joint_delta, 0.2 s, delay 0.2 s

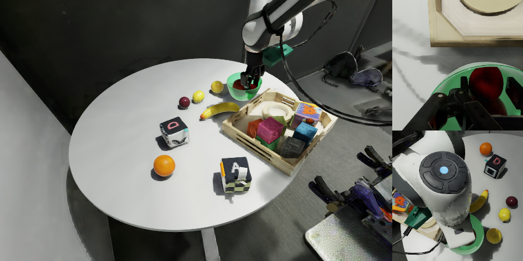R joints 5 48 -2 -87 2 135 -12, 707 40 68, 0 0 -100, -26 97 0, 53. Camera 164 528 547, 65 -25 -72, -44 -89 -9

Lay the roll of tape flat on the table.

R502449498464500486505499
